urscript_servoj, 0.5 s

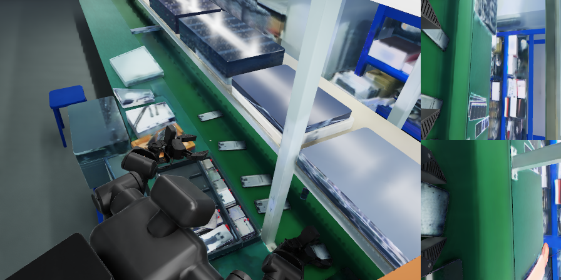R joints -3 -8 7 -107 -29 39 -42, 564 -280 13, 78 -32 -53, -39 -92 -1, 81. L joints 2 13 34 -144 7 64 -42, 485 347 250, 94 -23 -26, -24 -97 0, 108. Camera -186 -376 1145, 53 54 -66, 71 -70 0
servoj([-0.0569, -0.1360, 0.1192, -1.8676, -0.5108, 0.6778, -0.7338]) # right
rq_move(64) # right
servoj([0.0378, 0.2243, 0.5998, -2.5063, 0.1304, 1.1109, -0.7374]) # left
rq_move(0) # left

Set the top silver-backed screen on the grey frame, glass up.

servoj([-0.0576, -0.1283, 0.0854, -1.8785, -0.4957, 0.7193, -0.6776]) # right
rq_move(98) # right
